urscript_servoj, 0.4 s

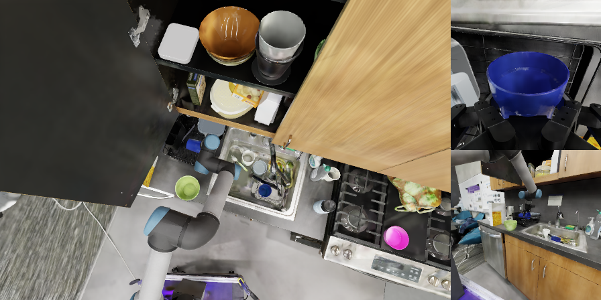R joints -187 -30 67 -132 -74 87, 817 99 266, 11 26 -96, -99 8 -9, 77. Camera 444 -122 1686, 26 6 -96, 20 -98 -1
servoj([-3.2686, -0.5247, 1.1728, -2.3002, -1.2895, 1.5176])
rq_move(25)

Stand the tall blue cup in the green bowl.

servoj([-3.2685, -0.5329, 1.1779, -2.3020, -1.2895, 1.5182])
rq_move(145)
